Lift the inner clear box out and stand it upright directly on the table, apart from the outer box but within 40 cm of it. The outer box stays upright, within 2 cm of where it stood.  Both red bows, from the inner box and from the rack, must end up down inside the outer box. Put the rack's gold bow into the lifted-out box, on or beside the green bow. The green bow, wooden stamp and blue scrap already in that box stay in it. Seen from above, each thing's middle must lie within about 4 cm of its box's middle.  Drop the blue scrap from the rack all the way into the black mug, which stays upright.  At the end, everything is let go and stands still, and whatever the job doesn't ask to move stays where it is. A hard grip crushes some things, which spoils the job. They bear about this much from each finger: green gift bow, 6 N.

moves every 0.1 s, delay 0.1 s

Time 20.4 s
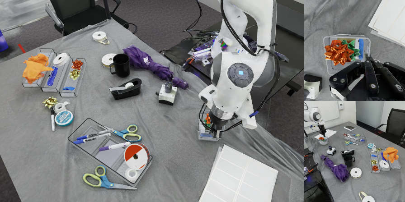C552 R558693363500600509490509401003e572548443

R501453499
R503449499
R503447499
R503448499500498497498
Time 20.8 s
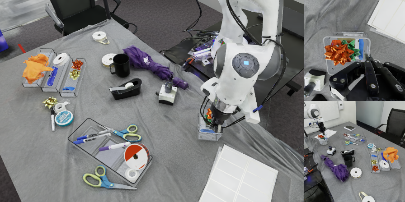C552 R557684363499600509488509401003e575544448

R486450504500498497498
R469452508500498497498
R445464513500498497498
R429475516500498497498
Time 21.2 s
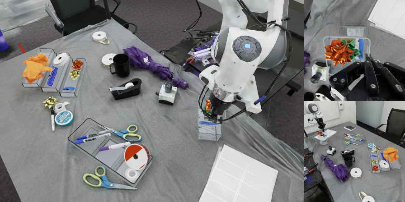C552 R551672365498600509488509401003e579540454

R420486516500498496498
R418492515500498496498
R424510510500498496498
R431527505500497496498
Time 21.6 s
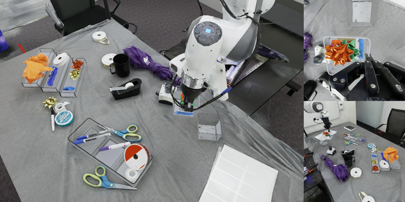C552 R527669374497600509487509401003e575540457

R451550497500497496498
R466566490499496497498
R481566485499496498498
R489559482499496498498
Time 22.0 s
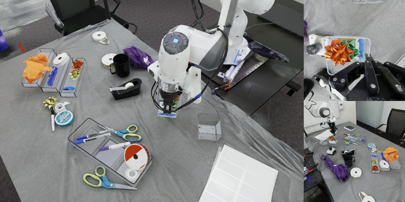C552 R514683380500599510487510401003e565545453

R491541481498497499498
R490526481
R489514482
R489508483
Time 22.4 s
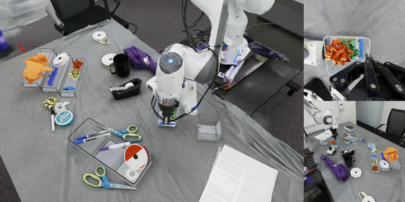C552 R514698379502599510489510401003e558552447

R489503484
R490501485
R490501486
R490501486
R490501486
R490501486
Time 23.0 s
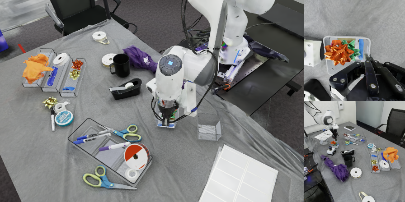C552 R514699378502600509490510401003e557553445

R492501488500500501518
R494501492500500500518
R497501496500500500516
R500500499501500500507
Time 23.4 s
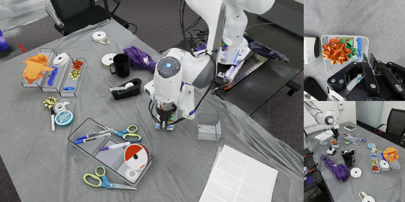C552 R511700375501600508490508401017e556555444

R502499502
R502498503
R502497503
R502497503
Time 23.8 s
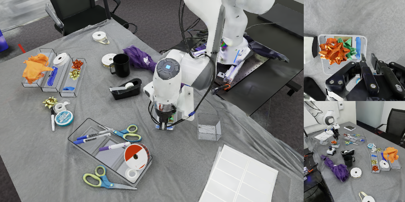C552 R511700374500600508491508401021e556555443

R502497503
R501497502
R501497502
R501497501
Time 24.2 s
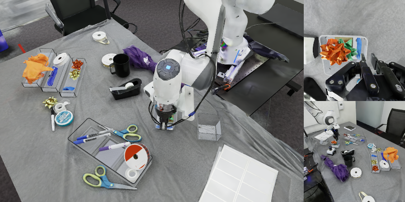C552 R511700375501600509490509401021e556555443

R500497501
R501498501
hold
hold
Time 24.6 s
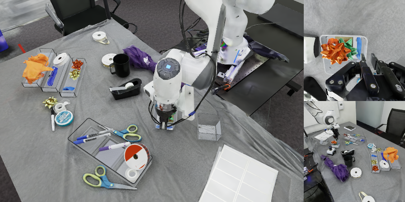C552 R511700375501600509490509401021e556555444

hold
R501501502
R501501502
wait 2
R500492500
R500483500
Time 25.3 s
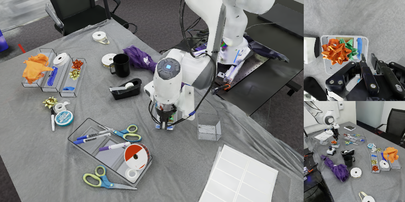C552 R511700375501600510490510401021e556555444

R501472502
R502463505
R505467509498512499540
R508474513497524499540
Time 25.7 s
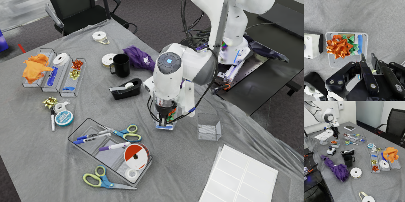C552 R510693376499600510489510401022e559552446

R510485518496534499537
R510493522496539500528
R510497523495542501520
R510499521494543502511
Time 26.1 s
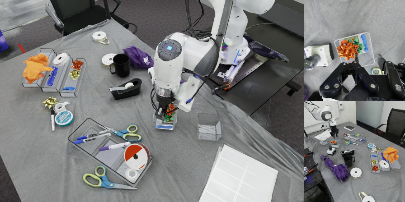C552 R511688380501600509463509407049e563547450

R510500519493543502500
R509500518493543502500
R508503516494539502500
R507507514494536502500
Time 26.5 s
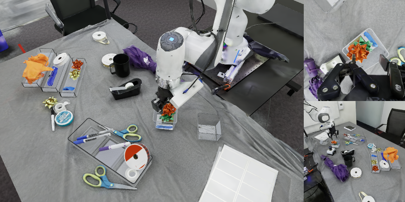C552 R514688389501600505424504435060e567544454

R505510508495524501500
R504512503495514500500
R502509498496507500500
R500506495496504500500
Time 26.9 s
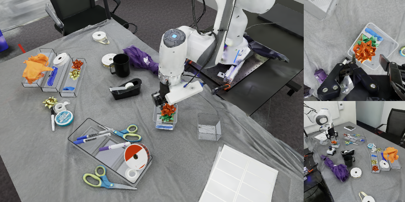C552 R515691393500600503411502454060e568543455

R499504493497503500500
R498503493497502500500
R498503493497502500500
R498503493497502500500
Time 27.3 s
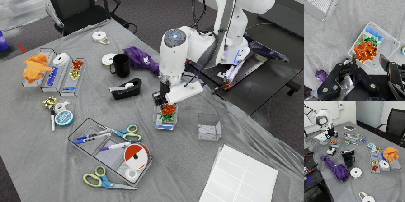C552 R516691393500600503410501456060e568543455

R499503494
R499504496
R499504498
R499503499
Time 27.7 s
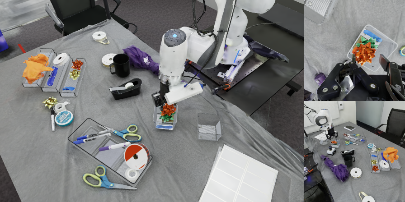C552 R515691392500600501409500458060e568543455

hold
hold
hold
R499499499
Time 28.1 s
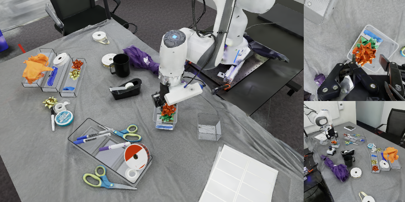C552 R515692392500600500409500458060e567544454

R499499499
R499499499
R499499499
hold
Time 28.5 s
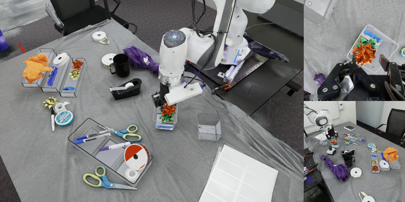C552 R515692392500600500410500457060e567544454

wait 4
R500504501
R500509501
R500514501
R500518500
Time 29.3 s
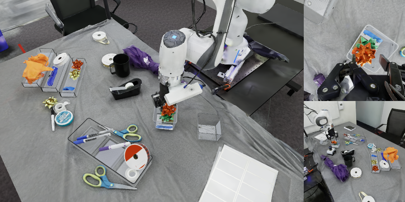C552 R515693392500600500410500457060e567544454

R499518499
R499516498
R499510498
R498506498
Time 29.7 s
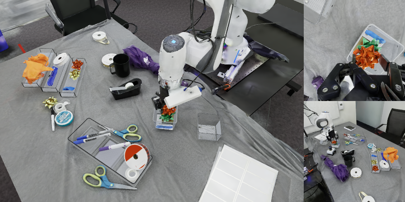C552 R516697392500600501410501457060e565546452

R498502498
R499501498
R499501498
hold
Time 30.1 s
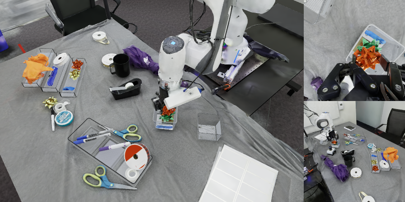C552 R515698392500600501410501457060e564546451

R499501499500501500460
R499501500500501500460
R500501500500501500460
R500501500500501500460
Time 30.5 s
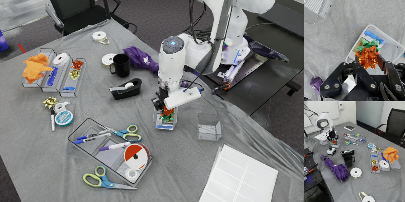C552 R515698392500600500410500457048e564546451

R501501500500500500461
R501500500500500500470
R500500499500500500471
R500499500500500500471
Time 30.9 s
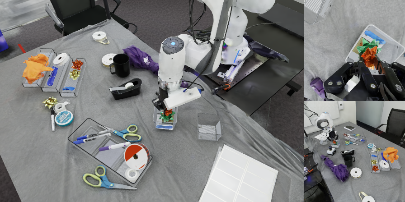C552 R515698392500600501410500457029e564547451

R500499500500501500471
hold
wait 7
R501491501
R502482501
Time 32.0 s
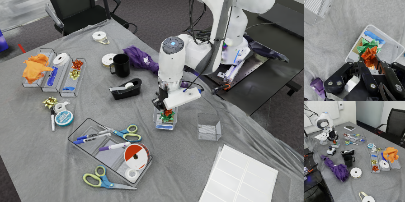C552 R515698392500600500409500458029e564546451

R503470502
R504460503
R520450498501497499490
R536445493501494499490
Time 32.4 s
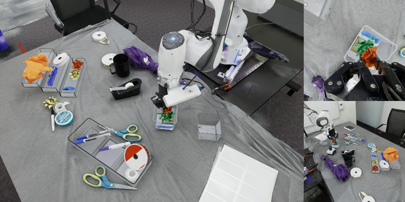C552 R514694391499600500409499459029e566545453

R560457484501490499490
R578472479501488499490
R588487478501486499490
R590496479502486499490
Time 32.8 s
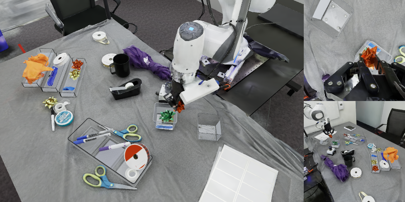C552 R529680382500600499413499450029e576539458

R580511482502487500490
R570524484502488500490
R545537492501491501490
R523548497501495501490
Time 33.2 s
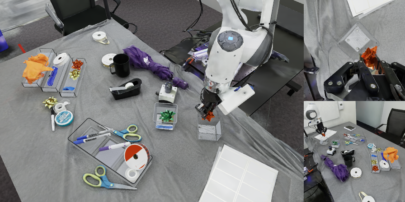C552 R554683374501600500421501439029e581539456

R506552502501497501490
R498552503
R496545502
R497538501
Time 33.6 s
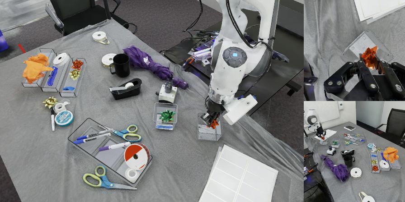C552 R559695374501600500422501438028e578543448

R498528499
R498520498
R498512497
R498506497
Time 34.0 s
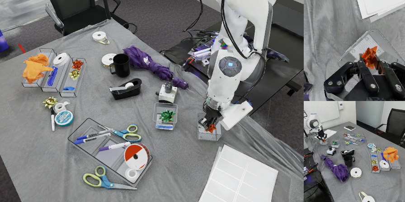C552 R559705375502600501422502438028e575548441

R498503497
R498502498
R498502499
R498502499
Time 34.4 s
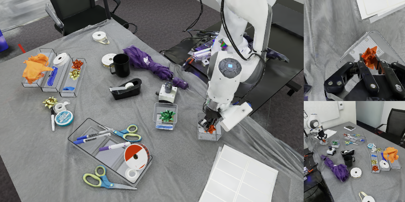C552 R559705375502600501422502438028e575549440

R499502500499499502540
R499502500499499501540
R500501500500500500540
R500501501500500500536
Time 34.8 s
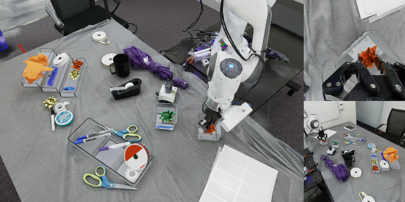C552 R558706374500600500423500437040e575549440

R500500501500500500527
R500499500500500500519
R500499500500500500510
hold
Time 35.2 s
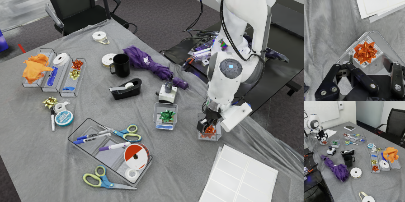C552 R558706374500600500423500437072e575549440

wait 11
R500491501
R501482502
R501472503
R502464506
